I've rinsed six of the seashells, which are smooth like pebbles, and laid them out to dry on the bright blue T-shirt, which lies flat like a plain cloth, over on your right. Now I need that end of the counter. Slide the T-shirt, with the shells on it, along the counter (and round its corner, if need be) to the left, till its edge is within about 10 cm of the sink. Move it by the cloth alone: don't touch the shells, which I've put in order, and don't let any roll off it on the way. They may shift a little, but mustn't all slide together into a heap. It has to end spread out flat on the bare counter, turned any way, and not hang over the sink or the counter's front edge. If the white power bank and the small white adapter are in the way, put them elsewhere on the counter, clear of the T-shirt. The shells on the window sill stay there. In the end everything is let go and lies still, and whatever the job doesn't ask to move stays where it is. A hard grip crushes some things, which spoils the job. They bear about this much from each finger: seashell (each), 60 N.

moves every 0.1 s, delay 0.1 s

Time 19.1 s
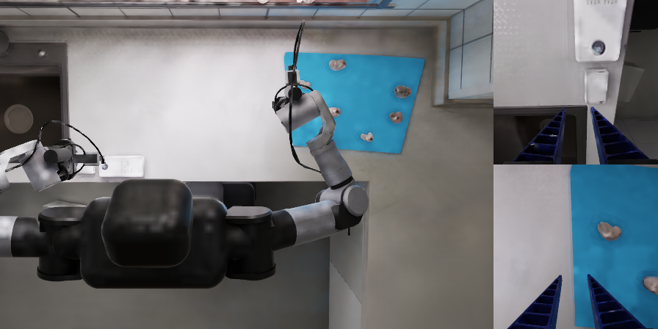C595 R539840273499598521600499509037e565765203 L367834226500600500502500400036e329720197

R499514500
R499512500
R498511500
R498509500
R499507500
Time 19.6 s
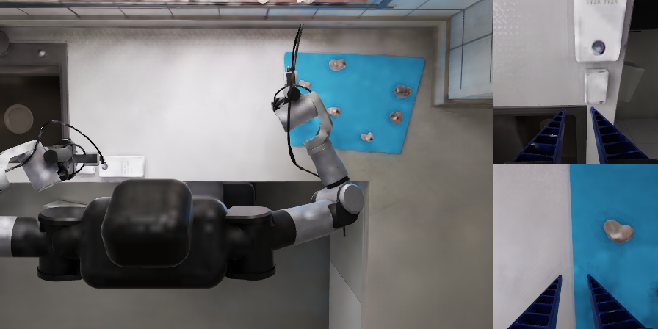C595 R539847273499598521600500509037e563768203 L367834226500600500502500400036e329720197

R499506501
R499507501
R498507501
R498505501
R498503501500500500464
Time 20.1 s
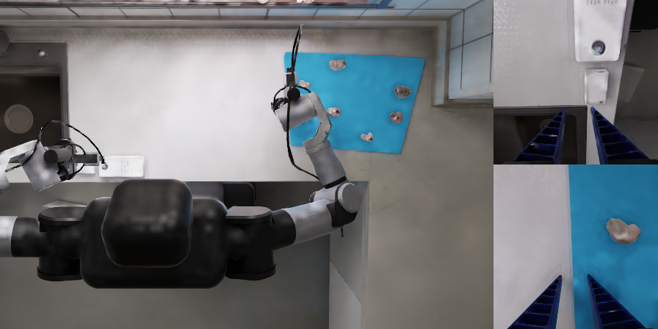C595 R539851273499598521600500509037e562769203 L367834226500600500502500400036e329720197

R498501501500500500464
R495501500500500501479
R499501500500500500492
R499501500500500501492
R499501500500500501492
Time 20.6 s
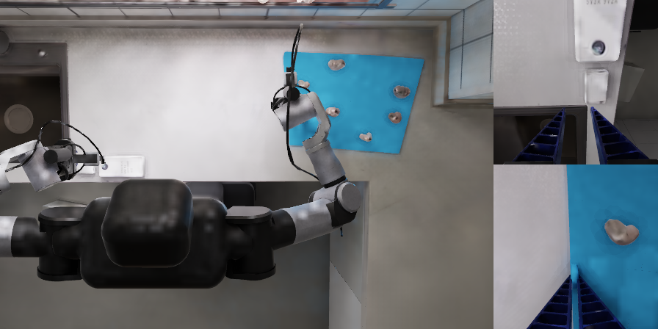C595 R539851274499598521600500509009e562770203 L367834226500600500502500400036e329720197

hold
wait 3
R493499500
R486497500
R475498501
R469499503
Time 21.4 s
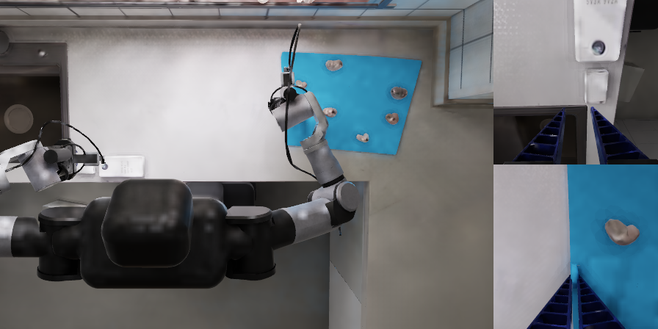C595 R536851274498598521600500508009e561771204 L367834226500600500502500400036e329720197

R464499503
R463499503500498500493
R462499503
R462499503
R463499503
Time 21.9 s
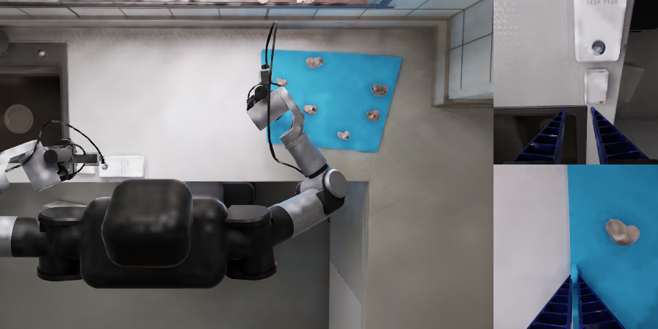C595 R518851276499598521600500509009e553777211 L367834226500600500502500400036e329720197

R463499503
R463499503
R464499502
R464499503
R465499503e481500519
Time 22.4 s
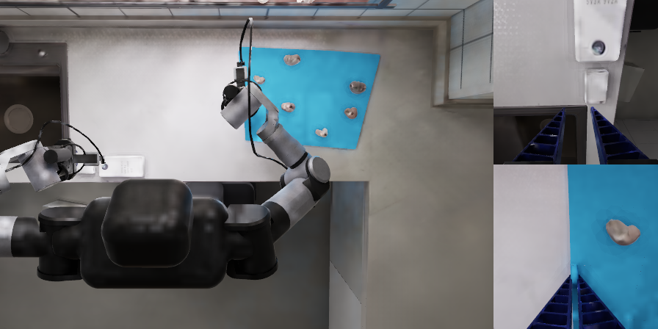C595 R500851277498598521600500509009e543782219 L367834226500600500502500400036e329720197

R465499503500498500493e481498520
R465499503
R464499503
R465499503
R466499504
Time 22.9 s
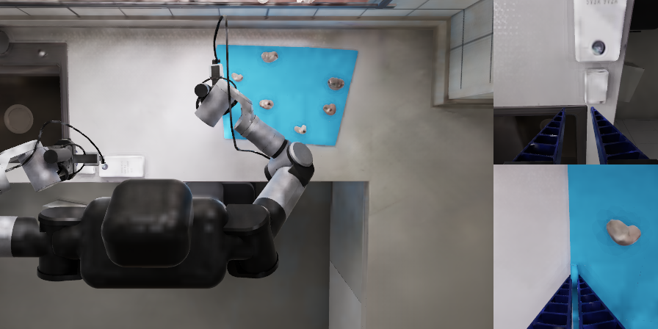C595 R481851279498598520599500511009e531783227 L367834226500600500502500400036e329720197

R466499504e476494517
R466499503e476492518
R465499504
R466499504
R468499504
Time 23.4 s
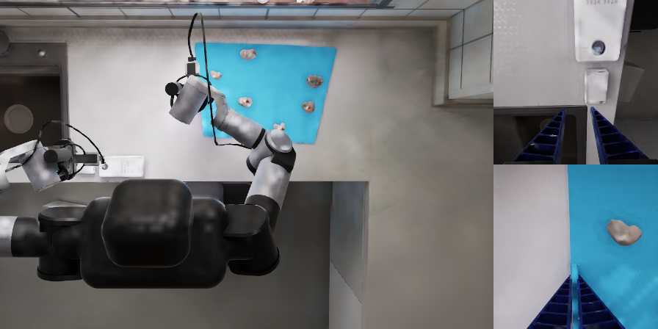C595 R463851281498598520599500511009e518781235 L367834226500600500502500400036e329720197

R477499503
R485499503e491489512
R492499503e498488512
R497499503
R500499503501499499523
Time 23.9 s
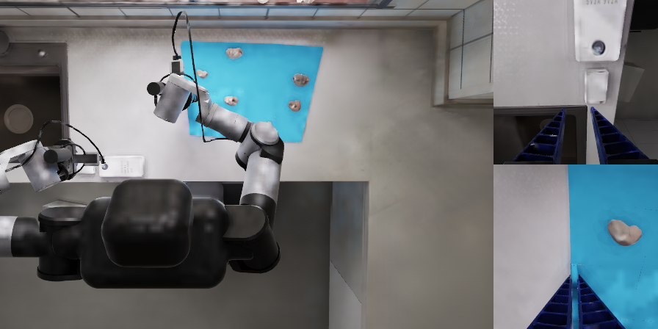C595 R453851281497598520599501511009e510779239 L367834226500600500502500400036e329720197

R501499503501499500523
R501499502500500500516
R502500501
R502500502
R502499501
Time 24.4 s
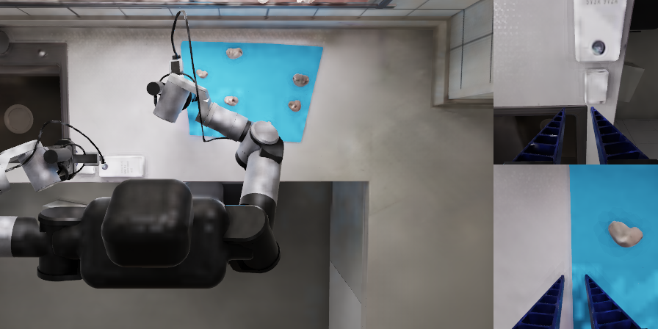C595 R453851282497598520599501512030e510778239 L367834226500600500502500400036e329720197

hold
R502491501
R503482502
R503472503501500500511
R504466502501500500511e511480516
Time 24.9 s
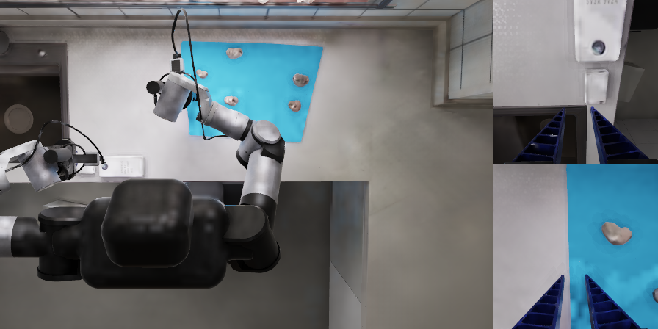C595 R454846282498598520599500512033e511776241 L367834226500600500502500400036e329720197

R503470502501500501510e511478517
R504475505501499500505
R502488501
R500495502
hold
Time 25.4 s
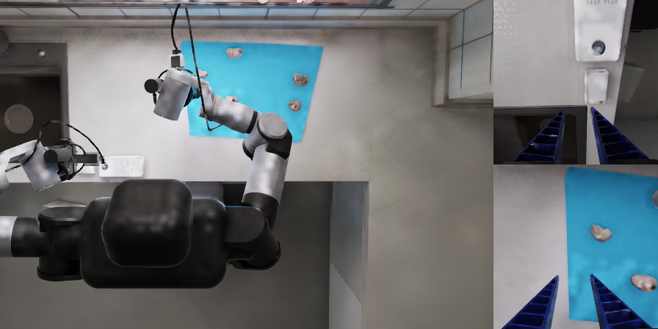C595 R456834283497598520599500512045e516770245 L367834226500600500502500400036e329720197

hold
R506499503502501500500e506500499
R521497512505504502500e522501496
R542494522509508504500e542502489
R560488528513511504500e557500482
R570481525516511503500e564494475
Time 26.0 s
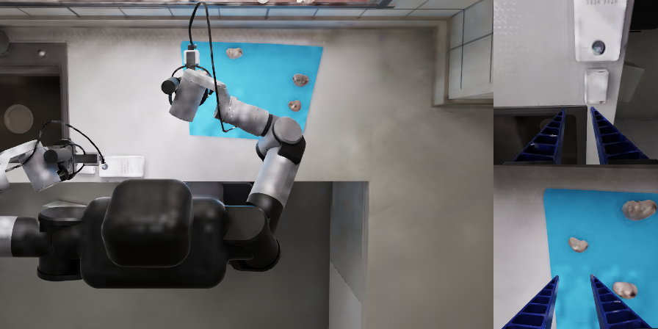C595 R465833288497596528600502506045e524770243 L367834226500600500502500400036e329720197

R574474519518509501500e565488469
R569470511517506499500e560482466
R557469503515503498500e549479468
R541473499512501497500e536481473
R522483497507500498500e520487483
